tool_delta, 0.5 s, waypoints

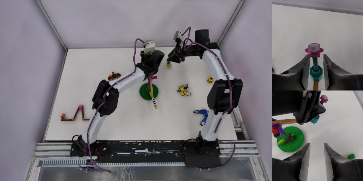R 164 733 611, -89 37 26, 28 1 96, 27. L 32 804 660, -18 37 91, 98 3 19, 24. Camera 968, -3 88 48, 100 3 0

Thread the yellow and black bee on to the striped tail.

R468500474488488513529 L502500477500500499499
